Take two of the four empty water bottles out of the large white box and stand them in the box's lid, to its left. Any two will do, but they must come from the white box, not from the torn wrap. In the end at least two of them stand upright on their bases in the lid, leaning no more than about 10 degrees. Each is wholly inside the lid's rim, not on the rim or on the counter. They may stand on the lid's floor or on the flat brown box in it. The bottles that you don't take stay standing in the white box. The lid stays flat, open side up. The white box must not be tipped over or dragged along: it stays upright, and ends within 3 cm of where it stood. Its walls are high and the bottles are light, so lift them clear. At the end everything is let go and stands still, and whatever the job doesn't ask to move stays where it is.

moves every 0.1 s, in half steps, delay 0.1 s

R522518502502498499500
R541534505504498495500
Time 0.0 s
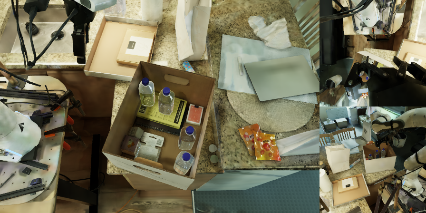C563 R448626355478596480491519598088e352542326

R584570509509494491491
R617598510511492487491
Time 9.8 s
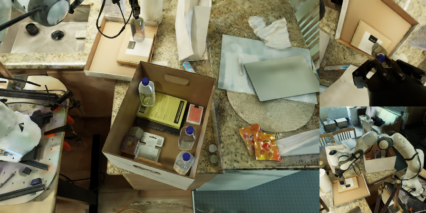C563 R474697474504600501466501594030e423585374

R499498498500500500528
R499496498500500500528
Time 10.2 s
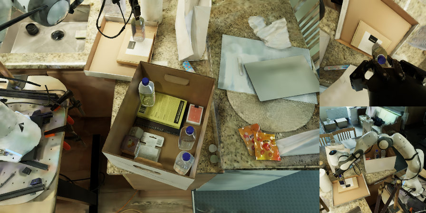C563 R474697474504600501466501594054e423585374

R499446498
R499394494
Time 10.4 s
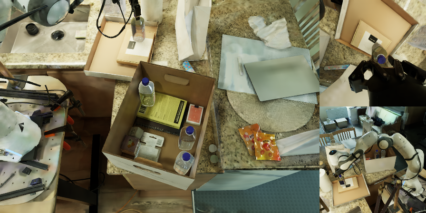C563 R475696475505600501466500594058e423585374

R495350487
R504338448
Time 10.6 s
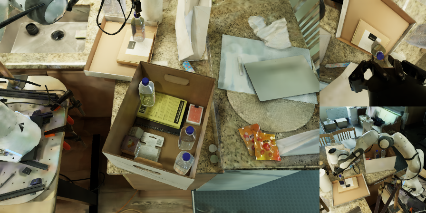C563 R476689475506600502467500594057e422582373

R513344411498500505500
R524380364497500506500
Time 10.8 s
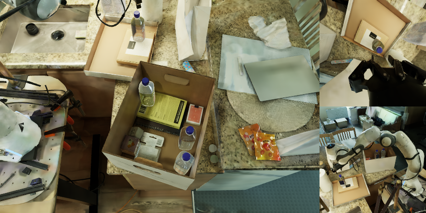C563 R478676474508600502468500595057e420576370

R532412328497502506500
R532440307496506505500
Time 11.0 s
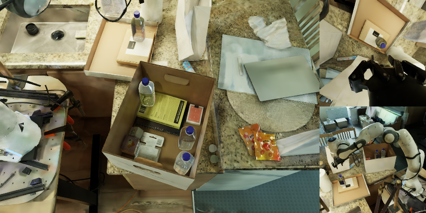C563 R483666466508600502469500595057e419570364

R530456302497508504500
R527466306500510500500
